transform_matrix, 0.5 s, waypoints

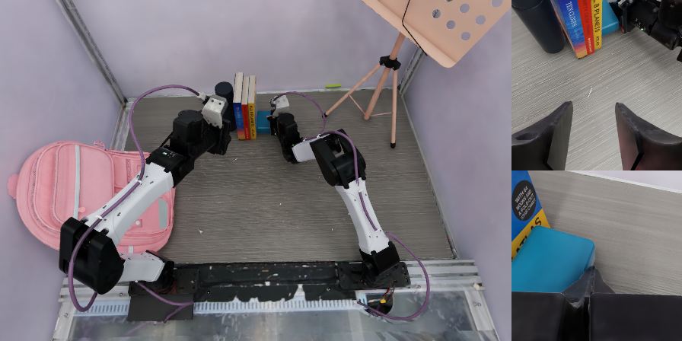R 598 -49 25, 95 23 -21, 24 -97 3, 0. L 363 117 241, 80 -41 -44, -46 -89 -1, 38. Camera -188 6 964, 51 2 -86, -2 -100 -4
right matrix: 0.196 0.238 0.951 0.598 0.079 -0.971 0.226 -0.049 0.977 0.030 -0.209 0.025; gripper: 0.000
left matrix: 0.385 -0.462 0.799 0.363 -0.212 -0.887 -0.410 0.117 0.898 -0.011 -0.439 0.241; gripper: 0.038

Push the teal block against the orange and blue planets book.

right matrix: 0.192 0.289 0.938 0.592 0.072 -0.957 0.280 -0.032 0.979 0.014 -0.205 0.015
left matrix: 0.386 -0.462 0.799 0.362 -0.213 -0.887 -0.410 0.117 0.898 -0.012 -0.440 0.241
